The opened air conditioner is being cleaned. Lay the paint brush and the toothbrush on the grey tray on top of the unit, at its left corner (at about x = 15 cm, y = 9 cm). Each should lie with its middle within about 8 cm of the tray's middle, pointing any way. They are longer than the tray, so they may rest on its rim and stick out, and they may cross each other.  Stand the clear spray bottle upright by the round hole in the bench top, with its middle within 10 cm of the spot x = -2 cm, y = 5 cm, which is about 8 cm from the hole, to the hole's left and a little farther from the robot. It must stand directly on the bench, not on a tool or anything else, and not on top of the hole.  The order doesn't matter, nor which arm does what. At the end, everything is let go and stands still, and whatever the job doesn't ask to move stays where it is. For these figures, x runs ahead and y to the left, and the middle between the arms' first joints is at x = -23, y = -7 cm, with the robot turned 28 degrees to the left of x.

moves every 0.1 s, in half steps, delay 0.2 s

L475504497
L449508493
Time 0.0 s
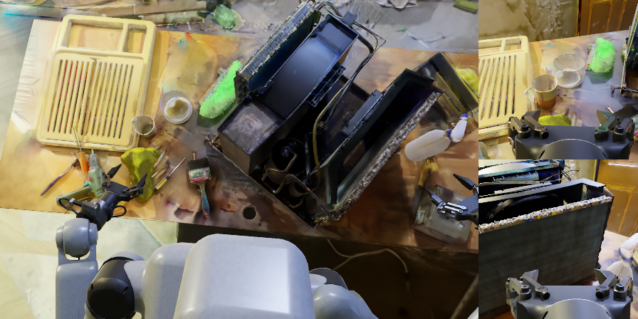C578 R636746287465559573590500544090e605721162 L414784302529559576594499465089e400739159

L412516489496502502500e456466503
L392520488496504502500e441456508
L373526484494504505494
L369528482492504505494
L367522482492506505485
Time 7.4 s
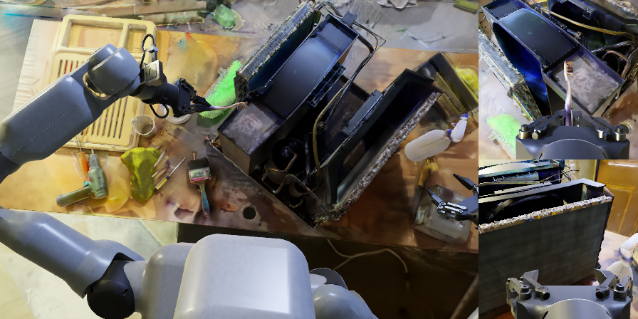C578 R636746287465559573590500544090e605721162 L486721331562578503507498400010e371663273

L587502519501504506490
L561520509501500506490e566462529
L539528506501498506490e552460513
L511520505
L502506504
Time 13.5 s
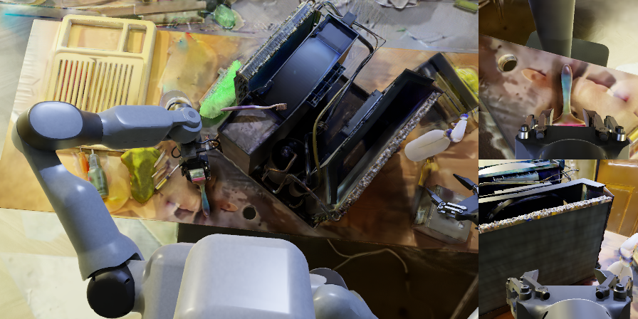C578 R636746287465559573590500544090e605721162 L463803295507590458402499482049e399673301

hold
L503528490
L504556479
L502574466
L502578464
L503568468
L501558472498502502500
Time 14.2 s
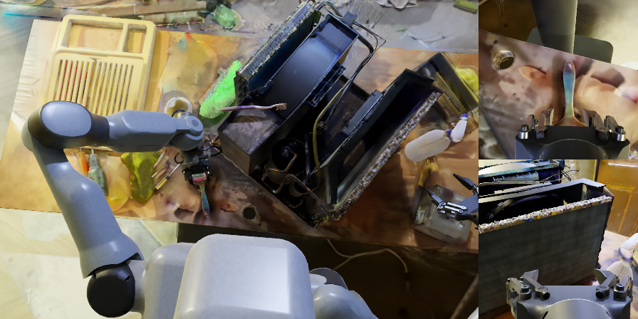C578 R636746287465559573590500544090e605721162 L464815291508591459402500481049e400680303

L500544482
L498534484
L497518492498500500460
L497508494498500500460
L498502498500500500461
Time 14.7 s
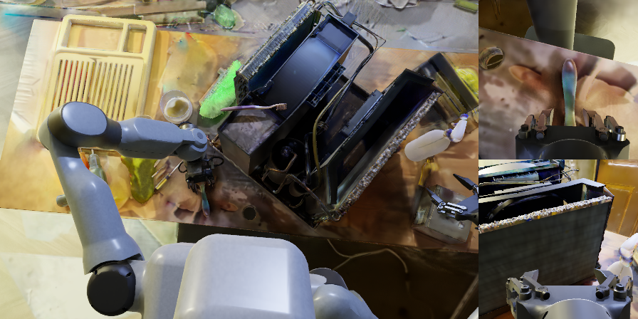C578 R636746287465559573590500544090e605721162 L465825287507590458402499482039e404687305

L498502496500502500479
L498502496498500500479
L498502496498500500479
L498502496
L498502496
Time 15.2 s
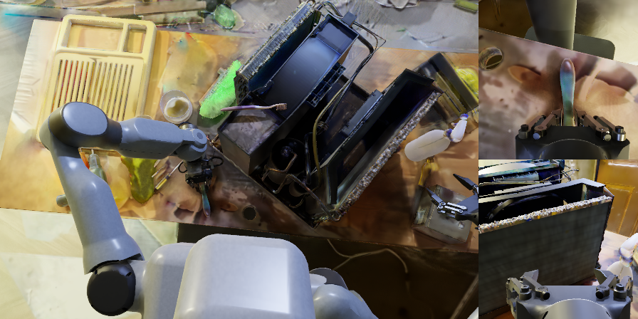C578 R636746287465559573590500544090e605721162 L465825287507590458402500482021e403686305

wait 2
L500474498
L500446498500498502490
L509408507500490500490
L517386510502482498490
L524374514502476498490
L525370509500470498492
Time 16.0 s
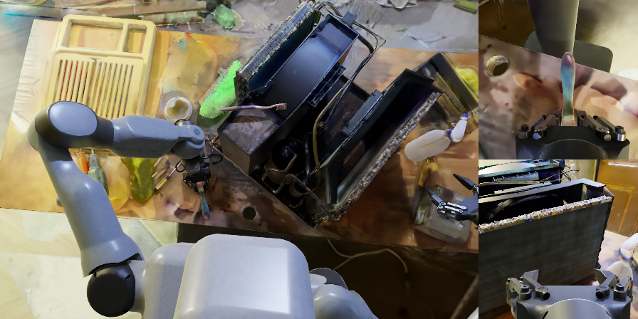C578 R636746287465559573590500544090e605721162 L465810286509590457403498475008e398678301

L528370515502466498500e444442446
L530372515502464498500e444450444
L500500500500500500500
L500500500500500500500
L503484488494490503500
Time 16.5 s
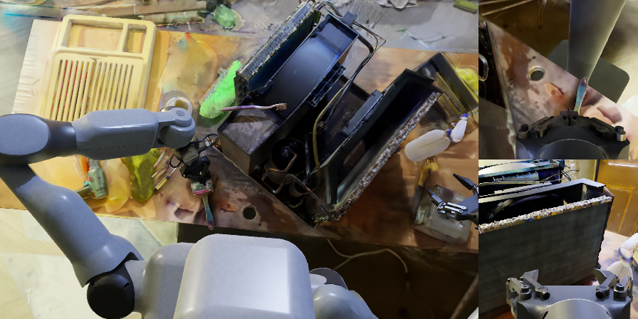C578 R636746287465559573590500544090e605721162 L470786289519590461411499455000e388665291

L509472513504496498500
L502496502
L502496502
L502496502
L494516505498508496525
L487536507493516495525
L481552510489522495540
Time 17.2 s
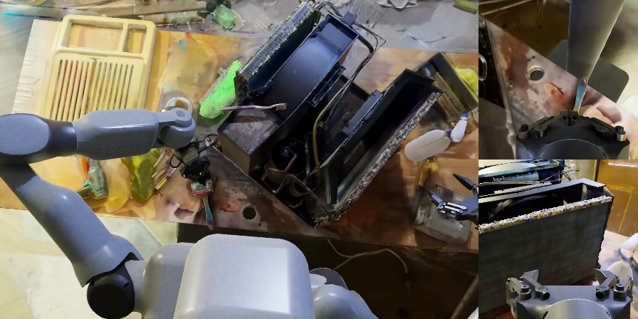C578 R636746287465559573590500544090e605721162 L470785288520589459412498453002e388666292

L481554510487528493531
L487556505487526493521
L490556501487522495508
L495548494492514499500
L499542492498506500500
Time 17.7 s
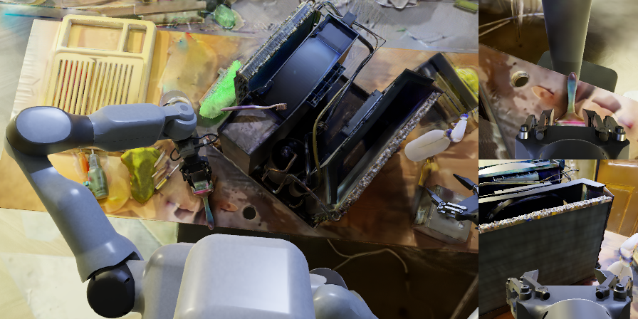C578 R636746287465559573590500544090e605721162 L466797288515583446404500473048e393675298

L503522494e498526504
L502508496e496516500
L504500504
L502498504
L502498504
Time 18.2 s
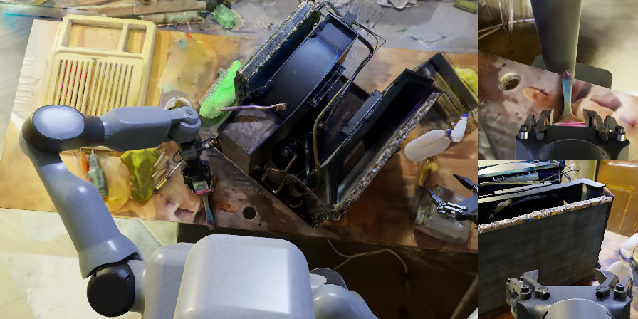C578 R636746287465559573590500544090e605721162 L465804286512582443402499478049e395682301

L502500504
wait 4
L502524486
L505550471
L505566457
L507572453
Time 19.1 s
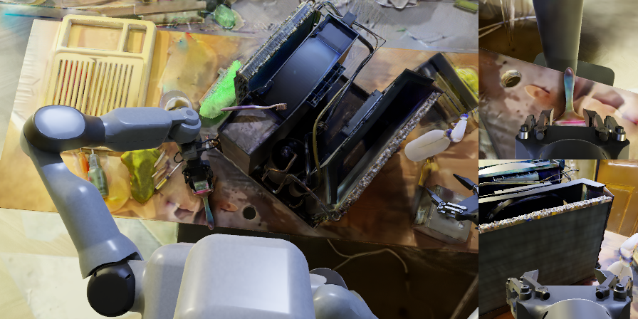C578 R636746287465559573590500544090e605721162 L466809285513582445403500478049e396685302

L506564459
L504552465
L501538476
L500528480
L499516490498500502460
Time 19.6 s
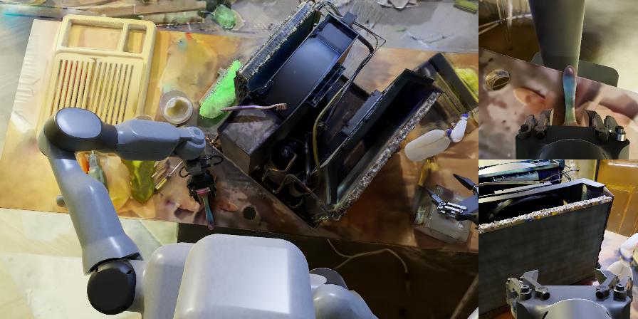C578 R636746287465559573590500544090e605721162 L468823276513582444402500478049e399694304

L500506496498500500460
L500502498500500500461
L498500498500502500479
L498500498500502500479
L498500498500500500479
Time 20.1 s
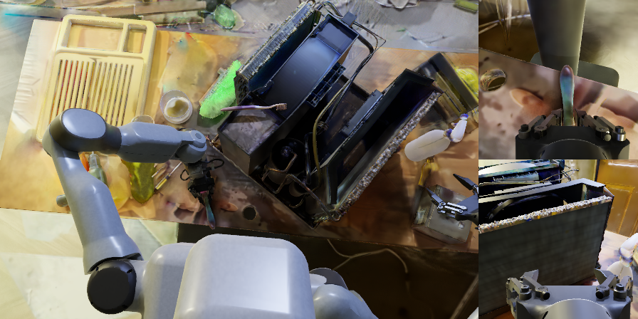C578 R636746287465559573590500544090e605721162 L468825276513582444402500478021e400696304

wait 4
L500470500
L502438500498498502490
L513400507500488500490
L523378512500480498490
L530366517500472498490
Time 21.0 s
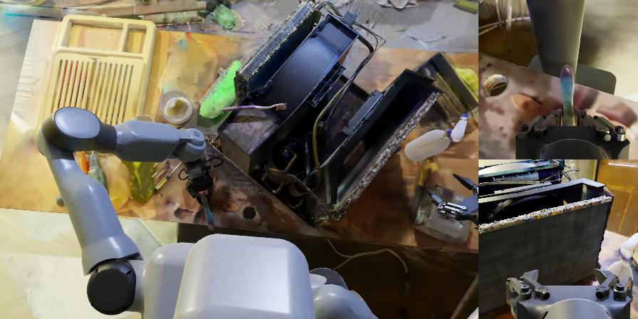C578 R636746287465559573590500544090e605721162 L468814275514581443404498474021e396689302

L536366518500468498490
L538366520502466498490
L538366520502464498490
L541366522500462498490e448458443
L541368524500460498490e452466445
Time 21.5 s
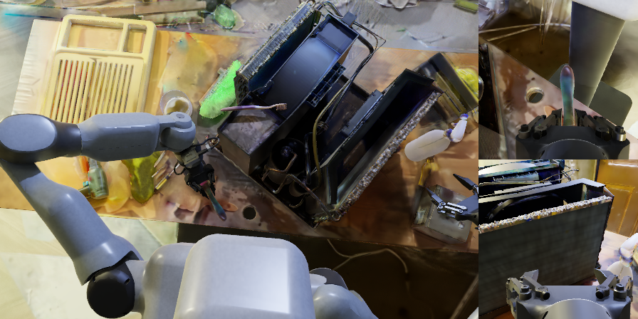C578 R636746287465559573590500544090e605721162 L477781280531581450416498445021e384672291

L545370529502460496490
L546370531504460498490
L546374539502458498490
L549376545504456498490
L552384557504454498490
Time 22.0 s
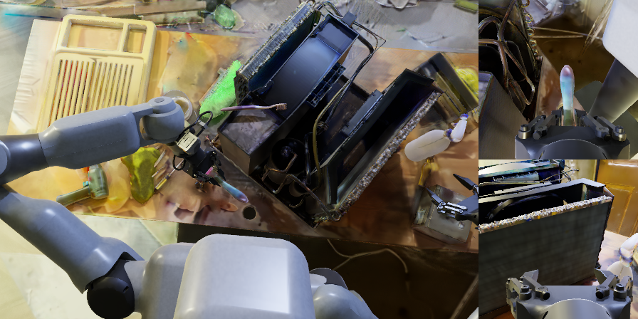C578 R636746287465559573590500544090e605721162 L488748286549580464444497417021e376662279

L555388564504456498490
L559408580504456500490
L564424594504456502490e555432506
L558454594502462502490e568432511
L549480597502466504490
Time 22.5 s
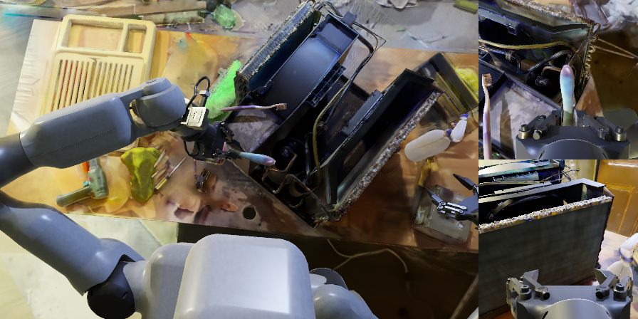C578 R636746287465559573590500544090e605721162 L503724304559580488483498402021e380652276

L532508573500472504490
L525522548500480504490e545470511
L514516519500492502490e530472499
L503504508
L500498504
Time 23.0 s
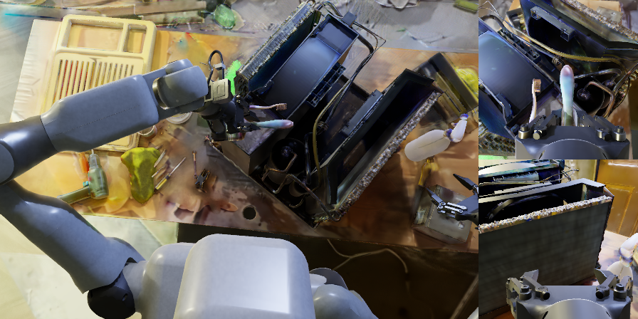C578 R636746287465559573590500544090e605721162 L511724319558582501504499400021e392643280

hold
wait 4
L500516500
L500534500
L500546496e520484500
L499544494e526474495
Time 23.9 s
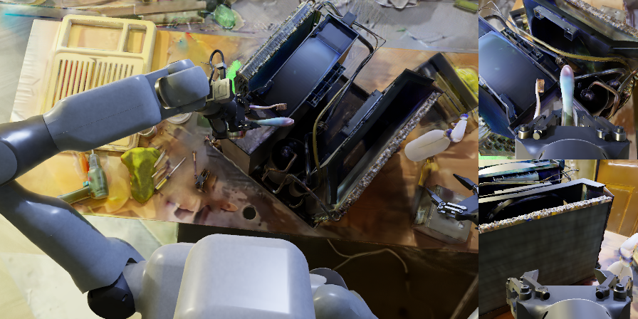C578 R636746287465559573590500544090e605721162 L511727320558581502504500400021e394641280

L494532499
L496526498
L500514498e515484494
L500508496e515482492
L496504496
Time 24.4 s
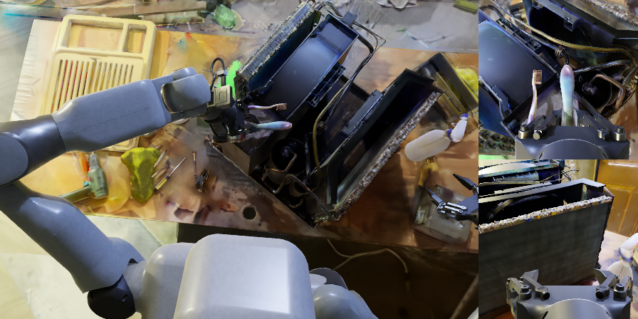C578 R636746287465559573590500544090e605721162 L511733320559581502504499400021e397639280

L498504496
L498504496
L498504496
L498504496
hold
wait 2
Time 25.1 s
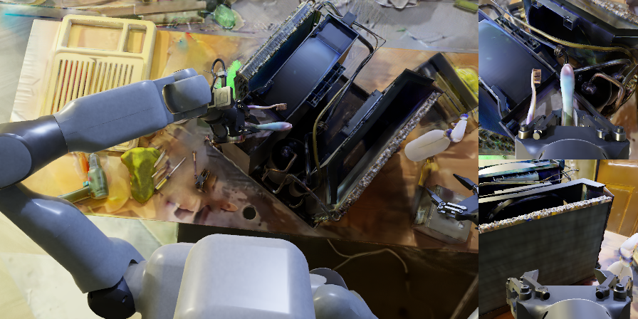C578 R636746287465559573590500544090e605721162 L511734320558581502504500400021e398637279

hold
hold
hold
L500500500500500500521
L500500500500500500521
L502498502500500500518
